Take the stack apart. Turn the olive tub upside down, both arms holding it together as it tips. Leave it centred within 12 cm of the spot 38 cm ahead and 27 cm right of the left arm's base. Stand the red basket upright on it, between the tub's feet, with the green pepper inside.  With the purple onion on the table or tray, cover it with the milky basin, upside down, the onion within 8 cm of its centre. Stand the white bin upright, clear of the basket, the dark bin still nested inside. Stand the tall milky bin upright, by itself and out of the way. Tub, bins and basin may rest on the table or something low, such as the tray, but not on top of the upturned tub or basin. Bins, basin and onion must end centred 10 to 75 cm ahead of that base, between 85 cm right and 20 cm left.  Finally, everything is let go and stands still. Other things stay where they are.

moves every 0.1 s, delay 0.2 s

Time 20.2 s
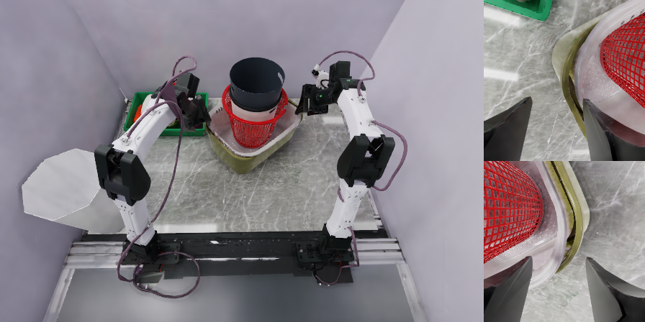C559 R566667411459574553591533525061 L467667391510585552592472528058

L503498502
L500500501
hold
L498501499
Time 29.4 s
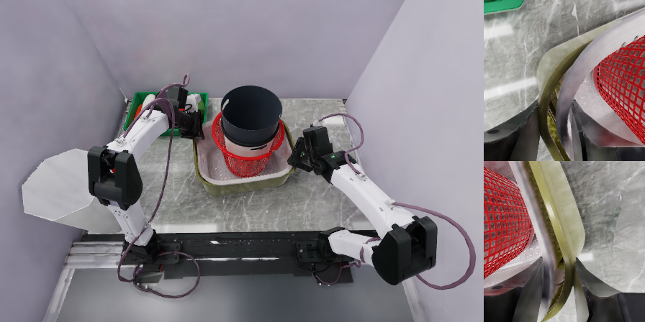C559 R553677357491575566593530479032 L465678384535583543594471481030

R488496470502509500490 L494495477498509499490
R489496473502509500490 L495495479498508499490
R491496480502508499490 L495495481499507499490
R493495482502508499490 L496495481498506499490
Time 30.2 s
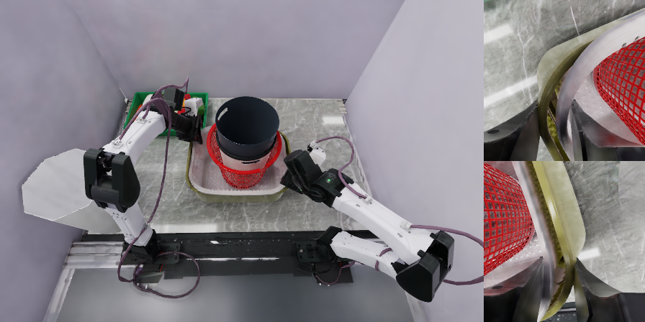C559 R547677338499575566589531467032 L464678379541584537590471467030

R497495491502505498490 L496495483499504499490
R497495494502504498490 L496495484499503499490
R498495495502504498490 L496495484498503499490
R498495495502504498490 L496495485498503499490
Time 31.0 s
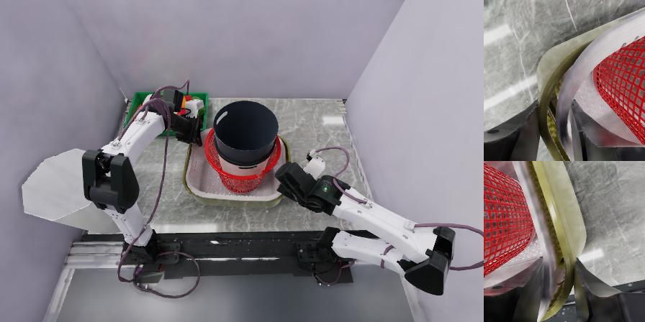C559 R545677333502574568587532463032 L464678377543584535588470463030

R500495501501502497490 L496495487
R500495502501501497490 L495495488
R500495502501501497490 L496495488
R500495503501501497490 L497495490
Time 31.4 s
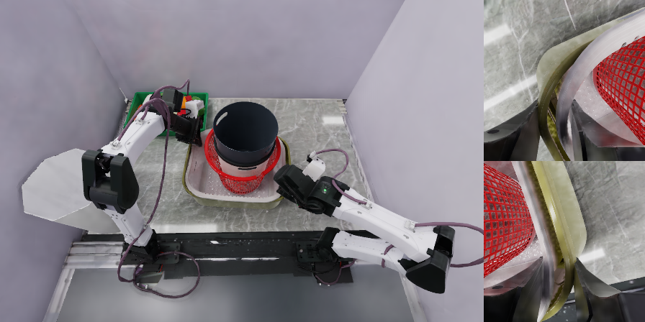C559 R544677332502574567587532462032 L464678377543584534588470462030

R501495505501501497490 L499495494
R502495505502501498490 L501495497
R502495505503501498490 L503495500
R502496505503501499490 L504495500
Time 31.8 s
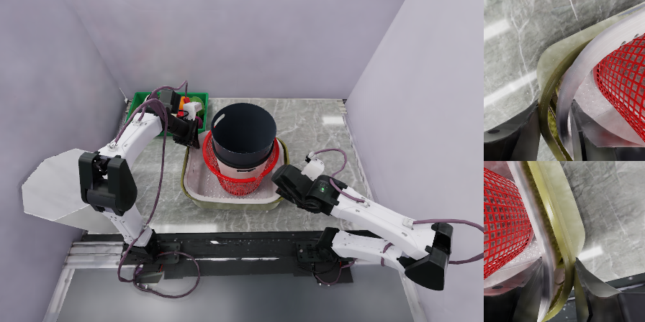C559 R544677331503575566587530461032 L462678374542585532588470463029

R502496505503501499490 L504495501
R502496505503501499490 L504495501
R502496505503501499490 L504495501
R502496505503501499523 L504495501502500499525
R502497505503501499523 L503495502502500499525
R501497505503501500522 L503496502502500499524
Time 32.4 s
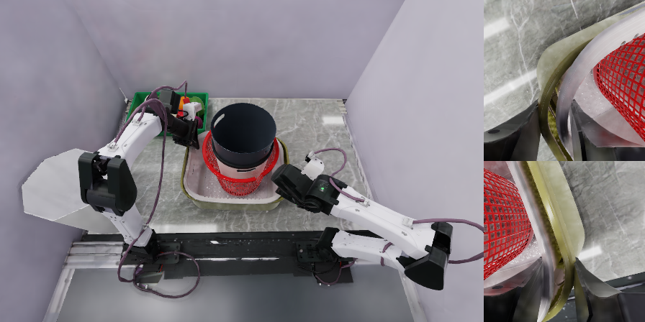C559 R544677331504575566587530461032 L462678374542585532588470463029

R500506498 L498505505
R501514491494498499500 L497516507498499503500
R501514490494497499500 L497517507498500503500
R501514490494498499500 L497517506498500503500
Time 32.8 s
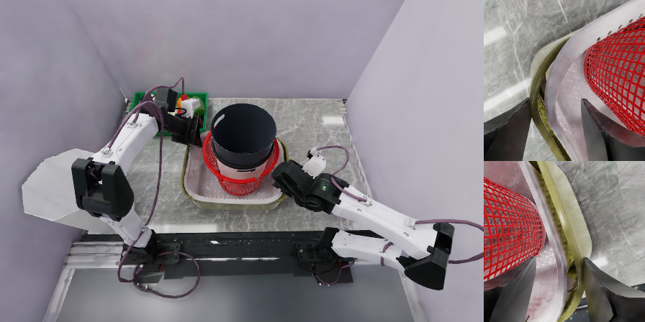C559 R544672335505570572586533461053 L463673373546582535587468462054

R500503481494498499500 L492506501498500503500
R499488473495498500500 L488492496499500503500
R502471472499494500500 L483478490501501502500
R507456476503490502500 L480469486503503501500
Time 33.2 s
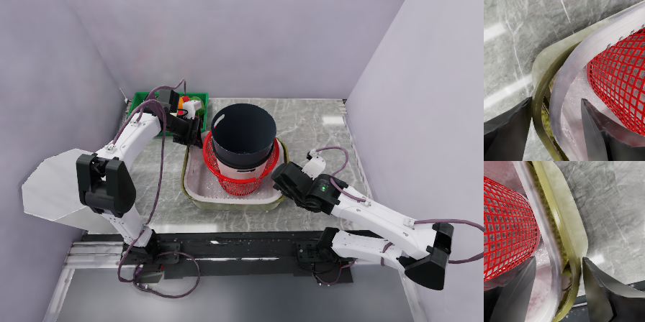C559 R544675332505572570587531462053 L463676374546583533587467462054

R516454491506487502509 L476462481505505500505
R522459501508482499509 L476455477507507498505
R521466507508477496511 L480454475510511496509
R517468510509473496505 L484458474512514494505
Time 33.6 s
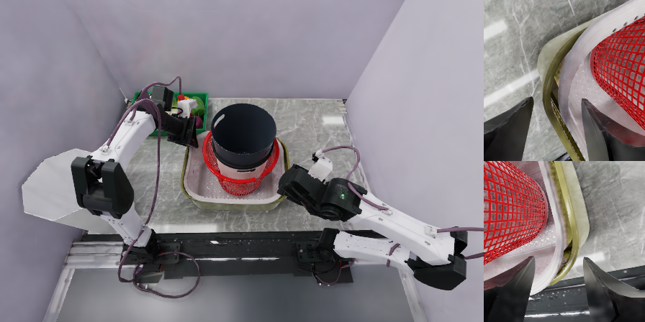C559 R545664327495569572589535472058 L458672372545583532587468461056

R508466511510469497508 L486464473512516494509
R504463511511466499506 L488469473511517493505
R499462512511464499509 L490473472510517493509
R495460512513462501505 L491474472510517493505
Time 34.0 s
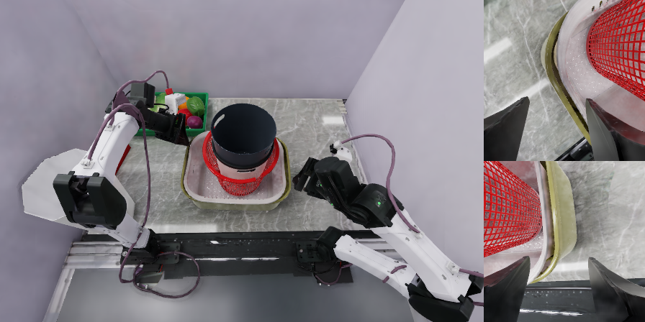C559 R557656330485564575594534491070 L452660367553576537580470448068

R490460512515460502507 L495475472511518493508
R487462512516458502500 L497475472512518493505
R483465513516458502506 L501476473512518493506
R482467514516458502500 L504477474512518492500
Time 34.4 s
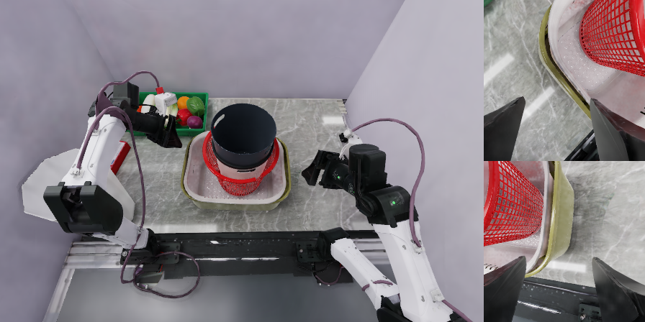C559 R562648334469559575594533514078 L448654362562570536571471435077

R480470513516459502500 L508479476512517492505
R481472512517461503500 L510480477512517491500
R480476510517463503500 L513481477512517491500
R480479509516464503500 L515483477512517491500
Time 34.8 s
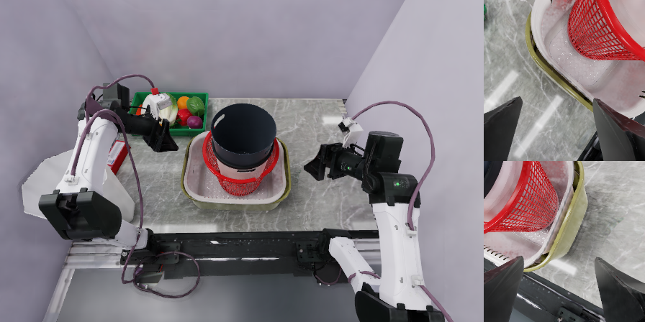C559 R561644338450554568586530540081 L449651359570563534560475424081

R478483509516465503505 L519486478511517491500
R478484510515466504505 L522490479511516491500
R476489510515467504500 L526493479510516491500
R475491510514468505500 L528496480509516491500
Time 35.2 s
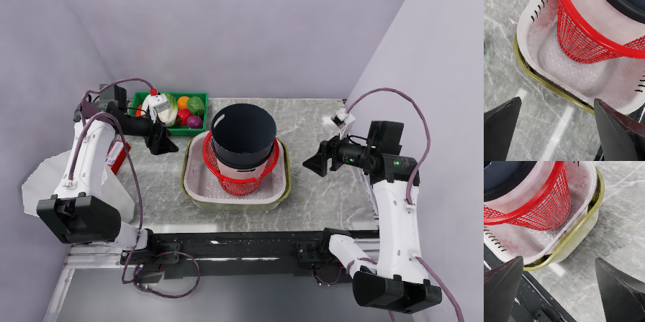C559 R557643343429547553568524569085 L452646357578554531546483413082

R473491509515468505500 L531494483511517491500
R471491509515468505500 L531495485512517491500
R471492509515468505500 L532495486512516491500
R472493509514468506500 L533495486511515491500
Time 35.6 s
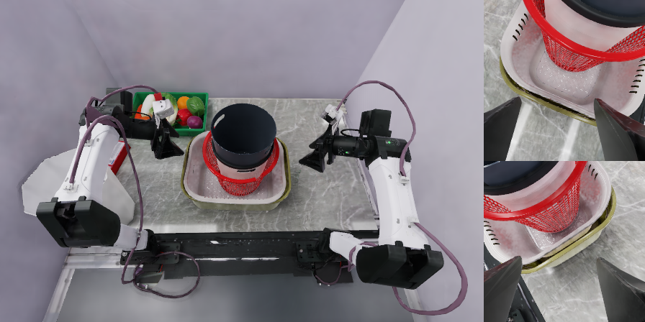C559 R553645349418543537548517586085 L459646354585547524533488407082

R472493507513470506500 L532494487510513492500
R472492505511473507500 L528494488508510493500
R474491500509478507500 L522494490506508494500
R476488496506485508500 L517495490503505495500
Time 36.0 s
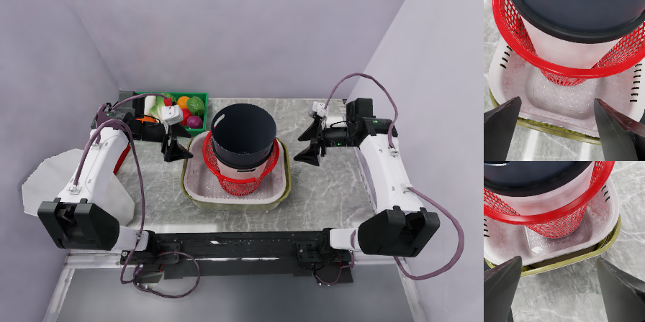C559 R547648354411541519524507597085 L468646353590540518521496402082

R478487494503490508500 L513496491501503496500
R479486494501493508500 L511498490499502496500
R480487496501495508500 L510498489499502497500
R481487496500496508500 L509499489499502497500
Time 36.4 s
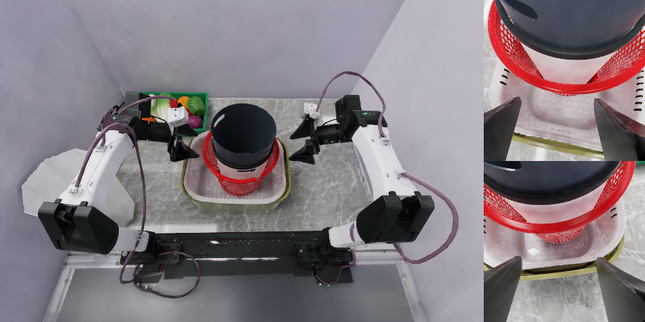C559 R543648354409540511514502599085 L471646353591538517518500402082

R482488496499497507500 L509500489499502498500
R483489494498497507500 L508500489498502498500
R486489493497498507500 L506500490
R490490492497498506500 L504501490
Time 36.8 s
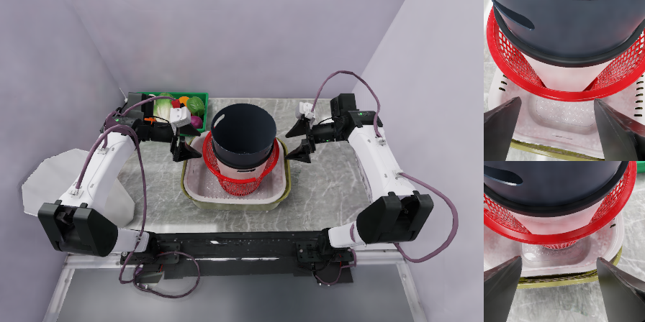C559 R540648355409539510511499599085 L473645353592536516517500402082

R492490492497498506500 L502501490
R492490492497498506500 L502502490
R492491492497498506500 L502502489
R492490492497498506500 L502502489
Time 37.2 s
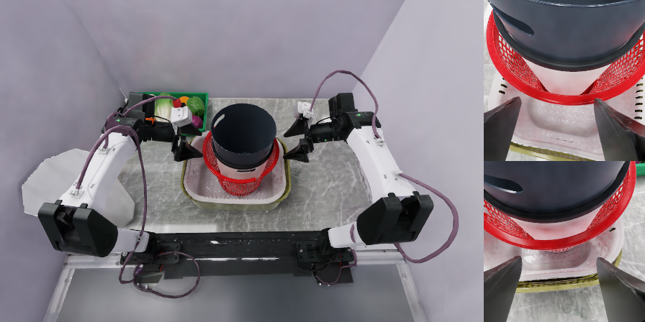C559 R538647355408539510511499599085 L474645353592536516517500401082

R493491492497497506500 L502501490
R494493493498498505500 L501499493
R497496496499498503500 L501499495
R498498497 L501501497
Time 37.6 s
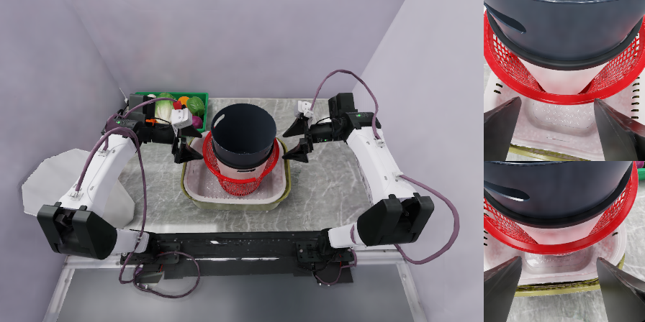C559 R537646354407535509510501600085 L475645351592536515517500401082

L500502498
L500501498
hold
hold
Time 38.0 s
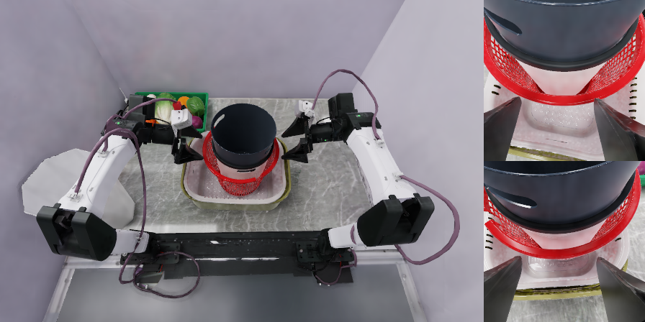C559 R536645353406534508509502600085 L475645351592535515516499401082

hold
hold
hold
hold
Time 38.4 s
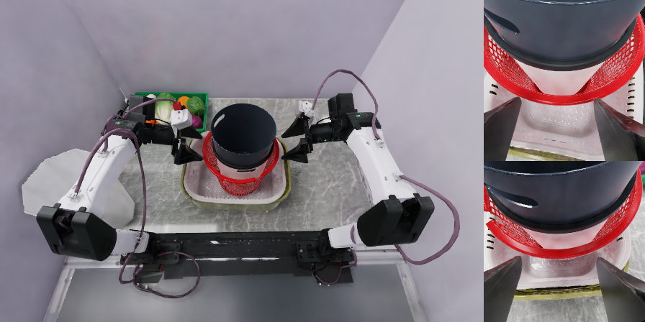C559 R536645352406534507509503600085 L475645350592536514516498401082

hold
R493503502 L508501501
R485506503 L516502502
R486506503 L515502502
R486507504 L515502506
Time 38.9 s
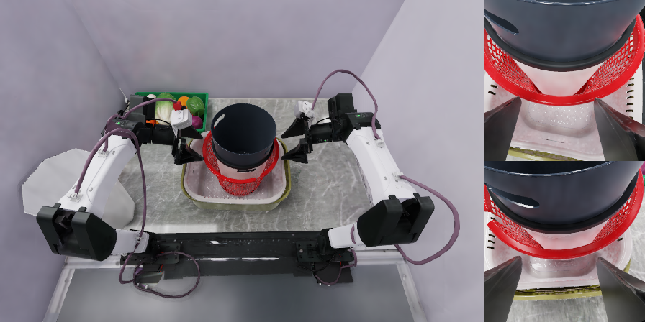C559 R535645352406533506507502600085 L477646349593535512514497401082

R489505507500504499500 L511501510503496502500
R491505507500504499500 L510502510503496502500
R491505507500504498500 L509502509504496502500
R493504507501504498500 L507502510504495502500
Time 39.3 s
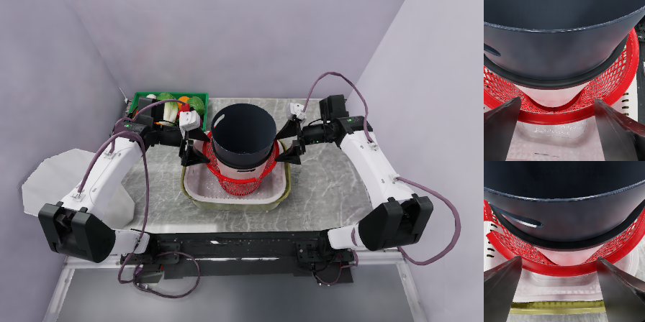C559 R530646351406533504505503600085 L481646348593534510512495401082

R492504506501504498500 L506501510504495502500
R492504505500504499500 L507500510504496502500
R492503505500504499500 L507500510504496502500
R491502504501503500500 L507501510504496502500
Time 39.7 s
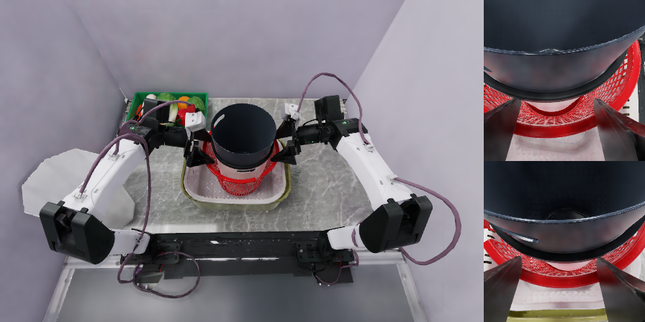C559 R527647352406534505507503600085 L485647348593535510513495401082

R493500503 L506500509504497501500
R494499503 L506499508504498500500
R495499504 L505499506504499500500
R495499504 L505498505504500500500
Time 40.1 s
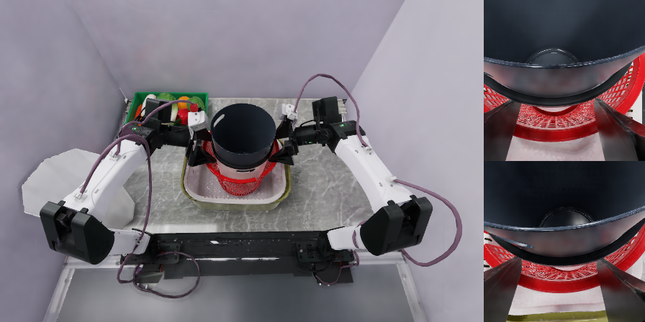C559 R526648352407535507509504600085 L485647349592536513516495401082

R495499503 L505499505504500500500
R495499503 L505498505504500500500
R496499503 L505498504504500499500
R496499502 L505498503503501499500
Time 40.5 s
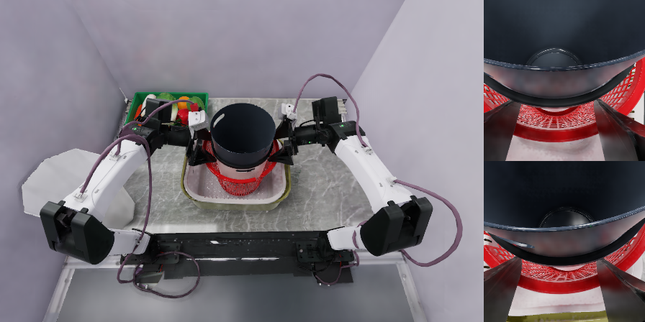C559 R526648353407535508510504599085 L485647350592537514517496402082

R496499501 L504498502503501499500
R496499501 L504498500
R497499500 L504497500
R497499499 L504497499
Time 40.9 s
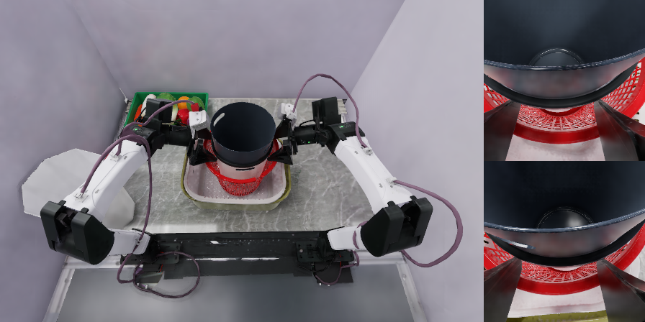C559 R526648353407535509511503599085 L485648351592537516518497402083

R497499499 L504497499
R496490499 L504489499501502498500
R496481499501498502500 L504480499501502497500
R496469499501498504500 L505467499502502495500
R496456500501498506500 L505454499502503493500
R496443501502497510500 L505440501504503490500
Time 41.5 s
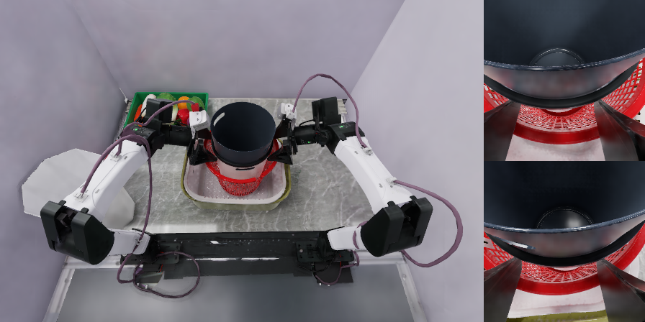C559 R526648353407536509511503599085 L485647351591537516518497402083

R496437501503496512500 L505431502505504488500
R496434501503494515500 L504428502505506486500
R496433499502493516500 L504428499503507485500
R495432496501492517500 L504429496503508484500
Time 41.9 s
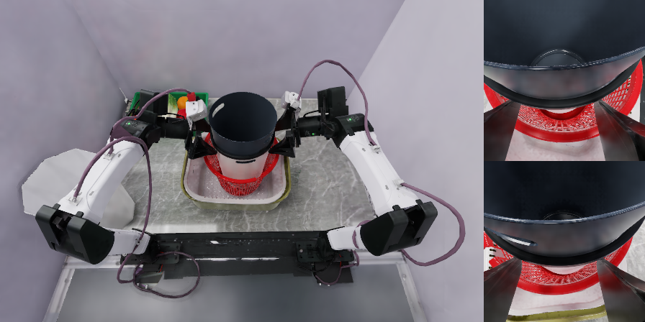C559 R526634355406532512513502599085 L486634353593533519520498402083

R495431493501491517500 L503430493502508484500
R495430491501490517500 L504429491503509484500
R496429492503490517500 L504427492504510484500
R496428491504490517500 L504425492506510484500
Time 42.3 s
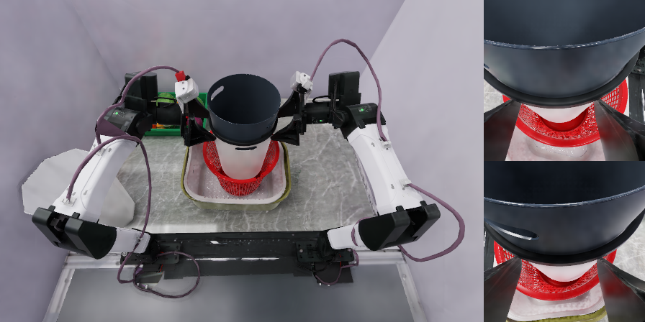C559 R526619356403522512514505599086 L485619354595523519521495402083

R496429490505489517500 L504425490507511484500
R496428488505489516500 L503426488507511484500
R496427487506488516500 L503427487507511485500
R496430486506488514500 L504430486507511486500
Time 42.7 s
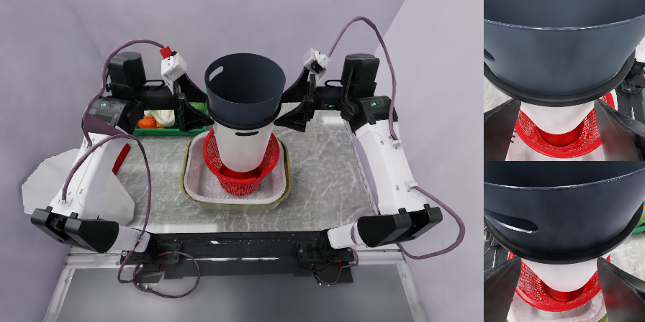C559 R526606357401511513514507599086 L485605355597513519520494402083

R496434485507488513500 L504434486507511488500
R496450484506489508500 L505451486507510492500
R495465484506490505500 L505467486506510495500
R495478485505491502500 L505481487505509498500
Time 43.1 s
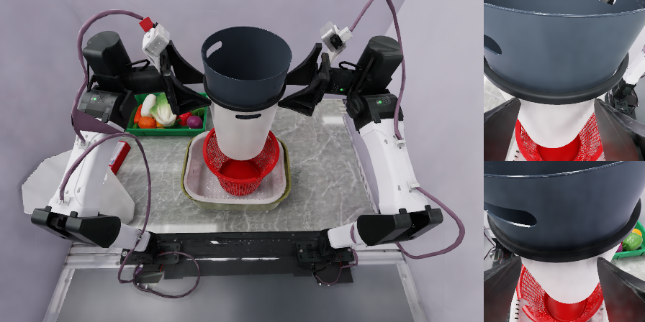C559 R527588357401496511510507599086 L485587355598498518517494402083

R494486486504492500500 L505488489504508499500
R494490488504492500500 L506490490504507499500
R494491489504493500500 L506491491504507499500
R494492489504493500500 L506492491504507500500
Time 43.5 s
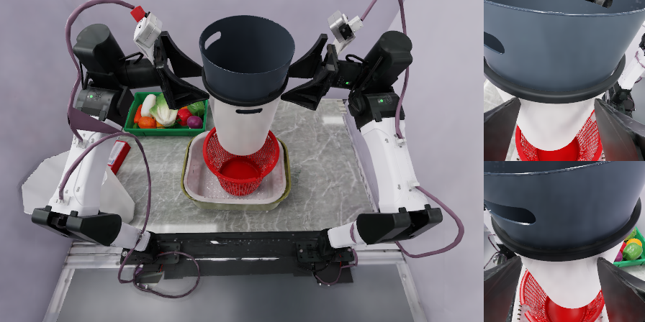C559 R527585356401494509509506599086 L485584354599497516516494401083

R494493489504493500500 L506493492504507500500
R493493489503493499500 L506493492504506500500
R493494489504493499500 L506493492504506500500
R493494490504493499500 L506493493504506500500
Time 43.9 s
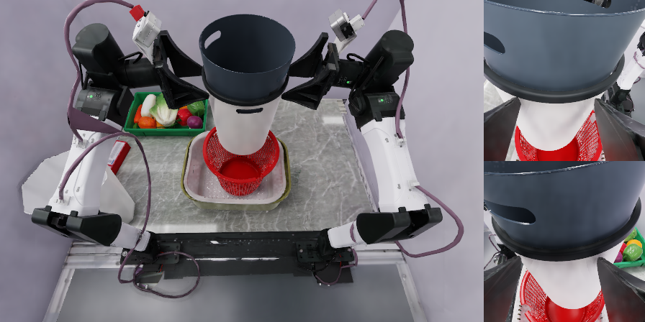C559 R527584356401494508508506600086 L485584353599496515515495401083

R493494490504494499500 L506493492504506500500
R493494490504494499500 L506493493504506500500
R491494504504494501500 L505493508504505498500
R490494520504495503500 L504494523505505496500
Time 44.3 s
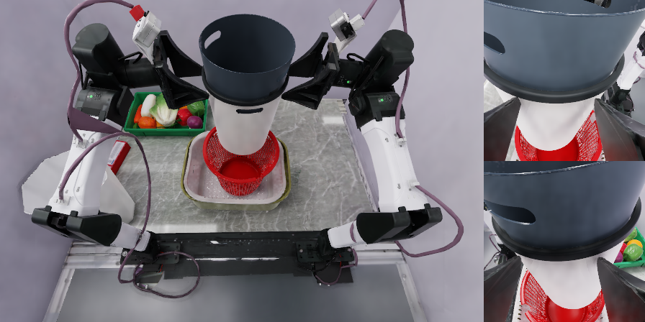C559 R527584356401494508508506600086 L485584353599496515515494401083

R490494519504495503500 L504494522505505496500
R489494526504496504500 L505494529505504495500
R489490527504496505500 L505492530506504495500
R489486522505497505500 L505489524507504495500
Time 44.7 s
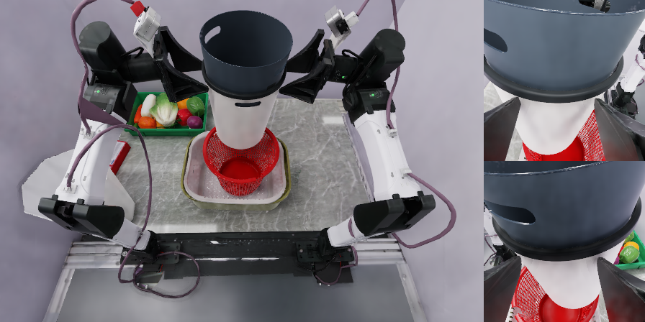C559 R526587365401492508507507599086 L484585362599493516515492401083

R488485527506498506500 L505489529507503495500
R487485529506499507500 L505488531506502494500
R487481523507499507500 L505484526507502494500
R486482527508500508500 L505485529507500493500
